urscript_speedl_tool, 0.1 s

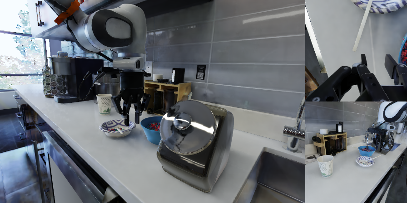R -64 182 496, -1 100 -3, 81 2 59, 36. Camera 280, 1 22 98, 100 -3 0

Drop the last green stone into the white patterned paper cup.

speedl(in_tool([-0.125, 0.016, 0.077, 0.00, 0.00, 0.40]), a=5)
rq_move(152)
